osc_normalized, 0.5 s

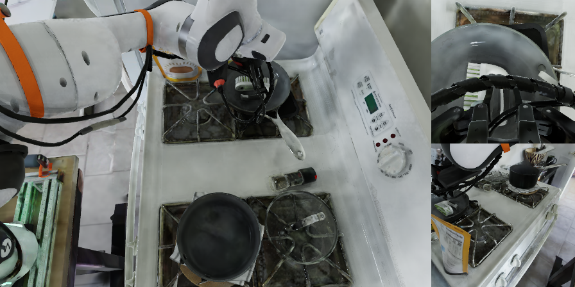R 735 328 105, 33 1 -94, 3 -100 0, 27. Camera 557 -130 687, 6 45 -89, 99 -12 0

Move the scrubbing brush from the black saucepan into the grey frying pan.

[-0.153, -0.003, 0.472, 0.001, 0.003, 0.000, -0.52]
